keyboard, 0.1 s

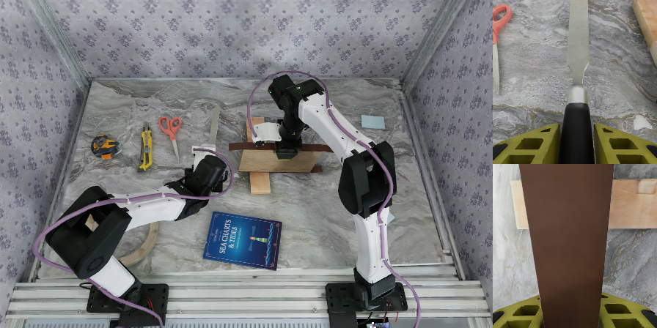R 101 845 521, -13 99 0, -5 -1 100, 22. L -111 891 488, 4 63 77, 100 0 -5, 21. Camera 971, 0 87 49, 100 0 0

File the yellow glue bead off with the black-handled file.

R> s1 x22 L> d3 f4 s6 x21
